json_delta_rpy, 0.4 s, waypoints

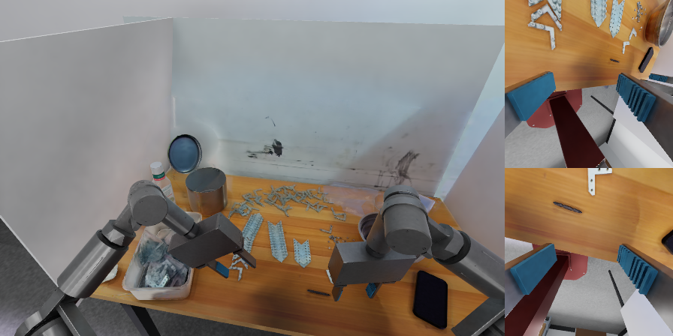R 335 -243 121, 0 1 -100, 7 -100 -1, 74. L 390 31 136, 0 -57 -82, -1 -82 57, 74. Base. Camera 53 0 691, 81 -1 -59, 0 -100 1

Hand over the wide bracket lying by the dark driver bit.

{"right": {"position": {"x": 0.0, "y": 0.3, "z": -0.2}, "rotation": {"roll": 0.1, "pitch": 0.0, "yaw": 0.0}}, "left": {"position": {"x": 0.1, "y": -0.2, "z": -0.3}, "rotation": {"roll": -0.1, "pitch": -0.1, "yaw": 0.0}}, "base": {"forward": 19.9, "left": -1.1, "turn_left": 0.3}}
